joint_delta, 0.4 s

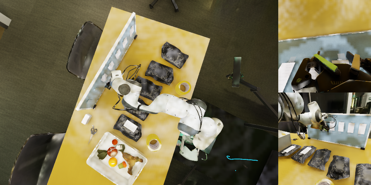R joints -14 29 15 -88 -23 146 23, 812 -38 165, 50 -10 -86, 18 98 -1, 88. Camera 529 31 1432, 3 -6 -100, -89 -46 0

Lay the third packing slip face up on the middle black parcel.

R477465505425429705518499
